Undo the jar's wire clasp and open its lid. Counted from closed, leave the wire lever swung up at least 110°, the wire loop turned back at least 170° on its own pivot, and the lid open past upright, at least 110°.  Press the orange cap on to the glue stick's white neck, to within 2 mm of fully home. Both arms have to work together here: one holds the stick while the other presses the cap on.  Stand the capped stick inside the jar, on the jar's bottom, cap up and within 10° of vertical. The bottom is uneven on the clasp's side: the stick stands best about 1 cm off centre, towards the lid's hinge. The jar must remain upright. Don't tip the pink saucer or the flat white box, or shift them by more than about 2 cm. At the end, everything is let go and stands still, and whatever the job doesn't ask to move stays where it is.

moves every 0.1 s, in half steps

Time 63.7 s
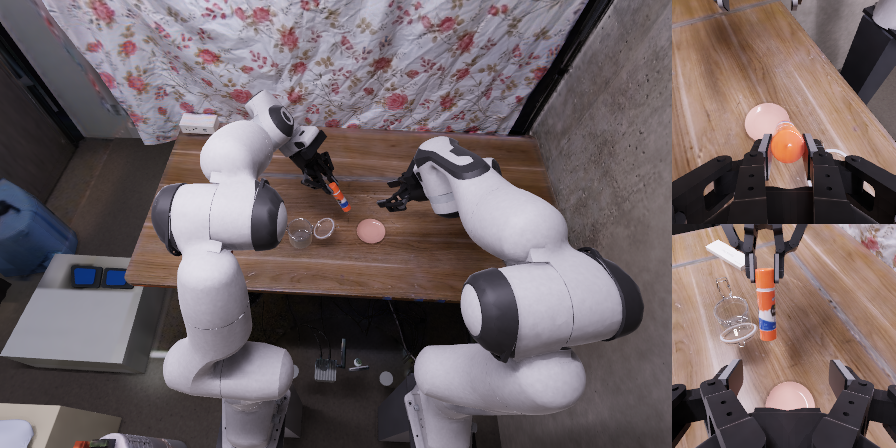C558 R540723414435568534546500589070e571619294 L500729426559575469454500411025e454633336

R544498466496500493500 L416460440524498545490
R526510472496500493500 L412474435524498545490
R518516477495498491500 L410486433524498545490
R516516480495498491500 L412500435525498542490
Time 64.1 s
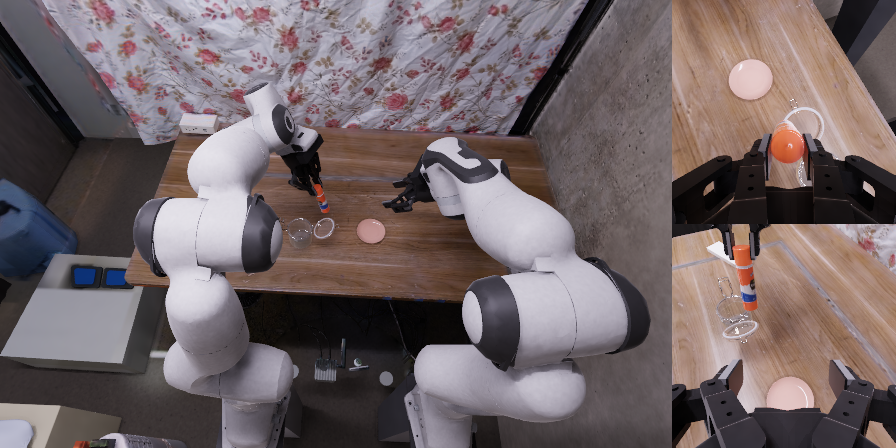C558 R542722412435569533546500589070e571619291 L487727421536591481454500411025e453626322

R517516482495498491500 L417508435525498542490
R514512485497500492500 L434522442517498532490
R511506490 L450530447511498520490
R509502495 L464532455506498511490
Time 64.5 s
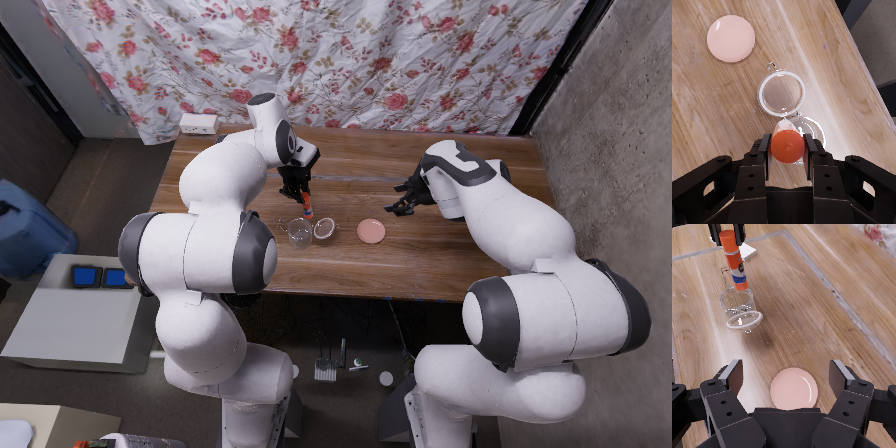C558 R543723410437570532545501589070e571619290 L480731417524596488454500411025e453623314

R506498500 L472534467504498507490
R503498503 L480528473
L486520477
L489516480
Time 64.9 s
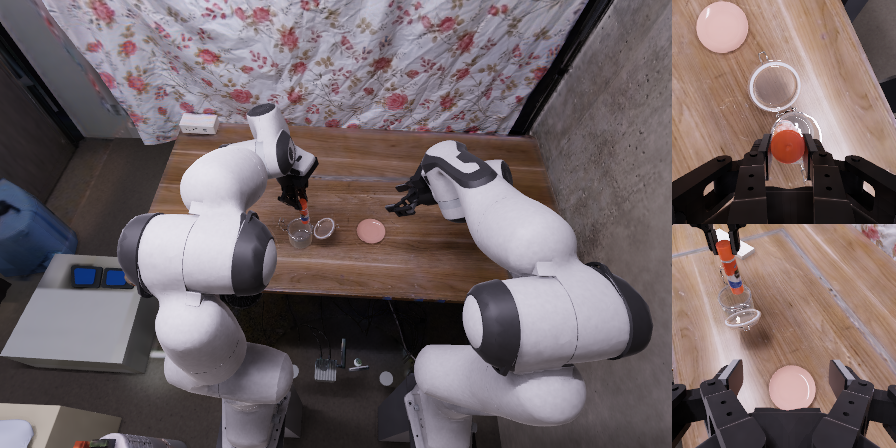C558 R544723410437571533546500589070e571619289 L478736415522597489455501411025e453622314

R498504501 L490516482
R498504501 L490516484
R496502501 L490520484
R496502501 L491518486
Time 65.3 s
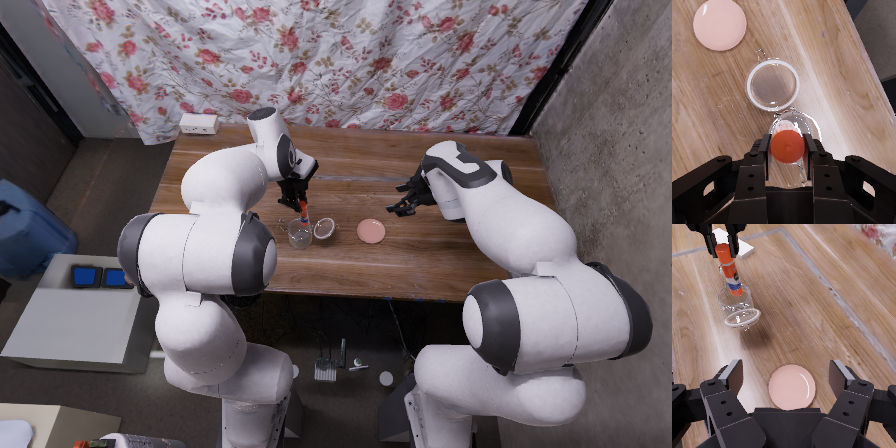C558 R544723410438571533546500589070e571619289 L478737414522597490455501411025e453623314

R496502501 L492514488
L492510490
L492506490
L492504490
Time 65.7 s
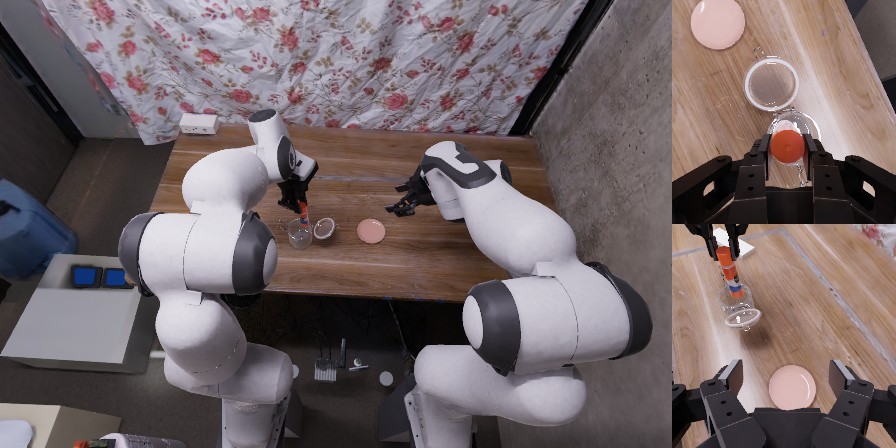C558 R544723410438571533546500589070e571619289 L478739414522597490456501410025e453623314

L492502490
L493500492
L496498493
L498496494
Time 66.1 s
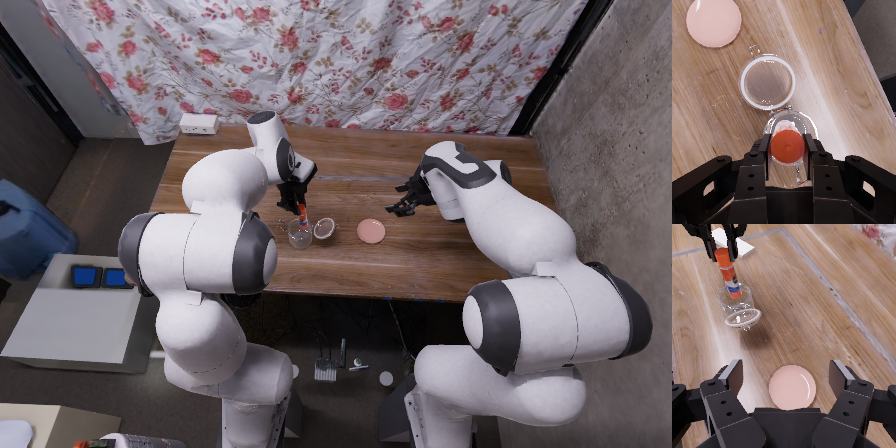C558 R544723410438571532546500589070e571619289 L477740413522597489455500411025e453623314

L499494496
L501494497
L499494498
L499494496
L499496496
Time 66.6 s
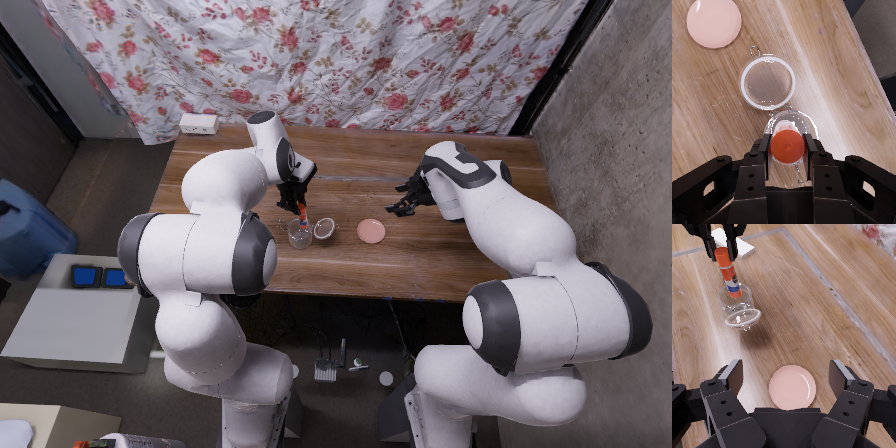C558 R544723410438571532546500589070e571619289 L477739413522597490455501411025e453622314

L499498496
hold
hold
hold
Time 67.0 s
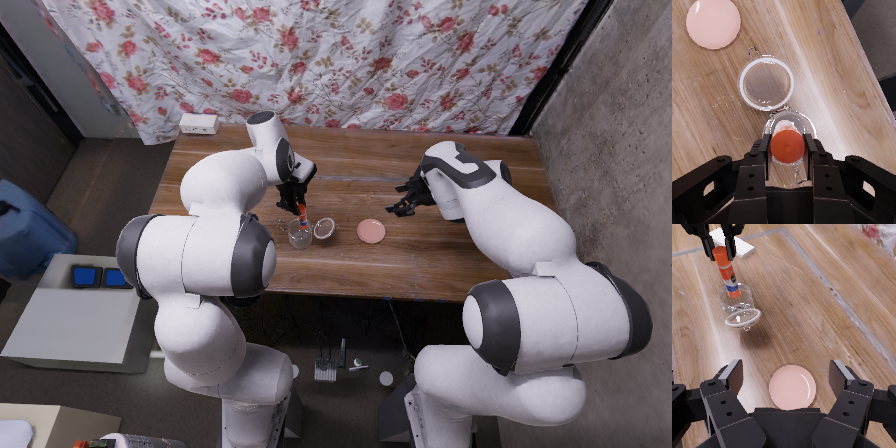C558 R544723410438571532546500589070e571619289 L477739413522597490455501411025e452622313

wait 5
L501524502
R499498503 L501548502
L501572502
L503590501
L508588504
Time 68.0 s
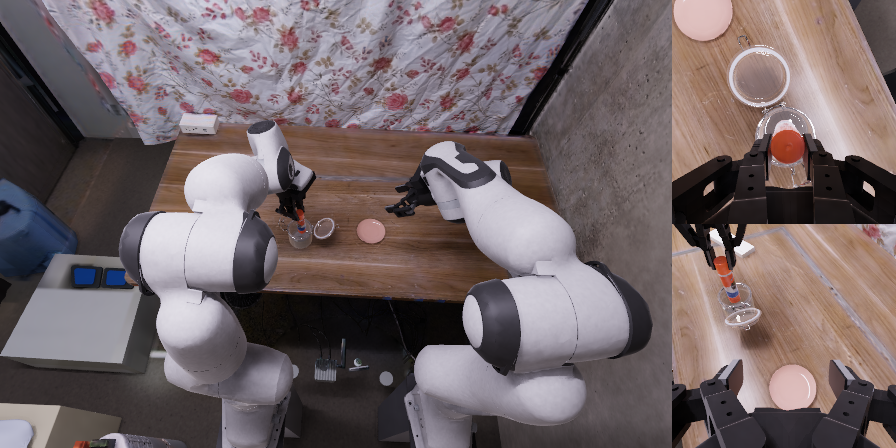C558 R544723410438571532546500589070e571619290 L475746411520597491454501411025e453623316

L511580507
L516562509
R499498503 L518546511498498494490
L518536511498498494490
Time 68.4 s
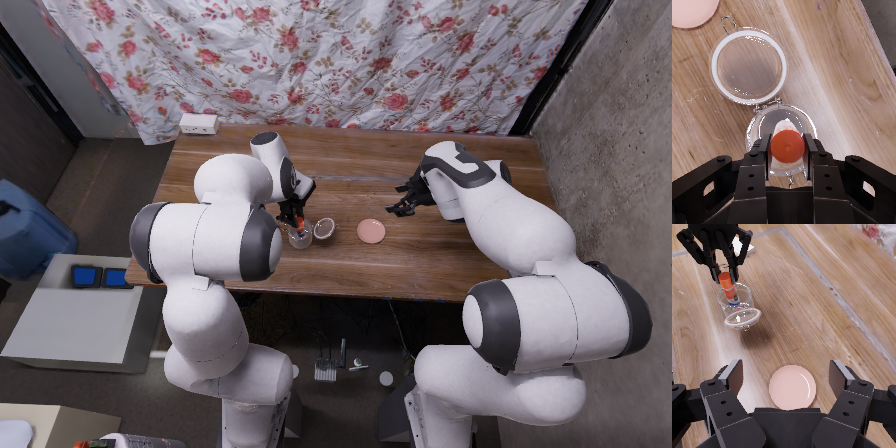C558 R544723410438571532546500589070e571619290 L475755411519598490454500411025e454625321

L518532511498498494490
L518534511498496494490
L518536511500496494490
L518532511500496494490
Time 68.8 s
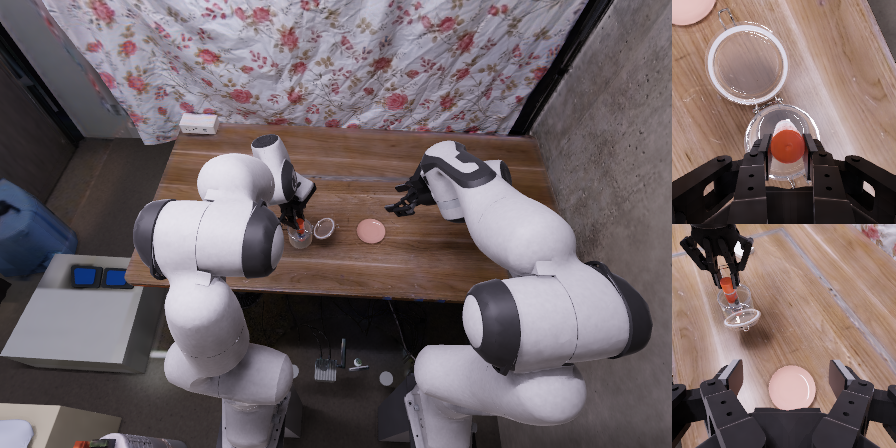C558 R544723410438571533546500589070e571619290 L475758411519598490454500411025e454626322

L516526509498498494490
L516518509498498494490
L516514509498498494490
L516512511498496494531
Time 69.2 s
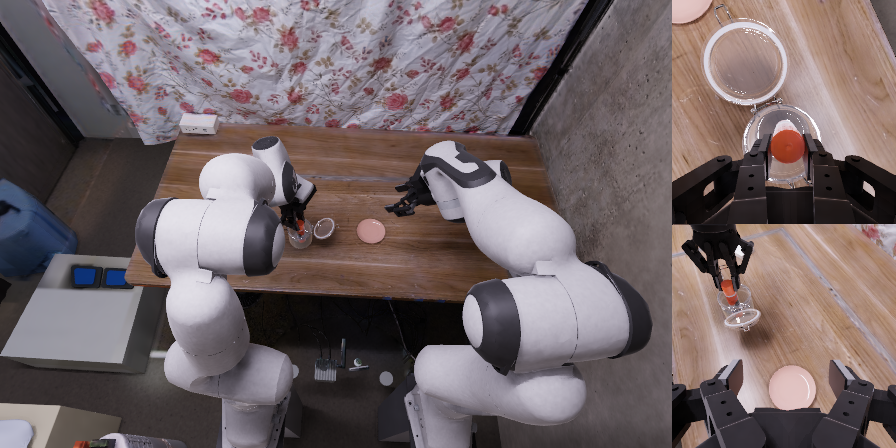C558 R544723410438571533546500589070e571619290 L475759411519598490454500411025e455626323

L516512511498496494531
L514512510499498496531
L510510511499498496524
L505482509499500498512
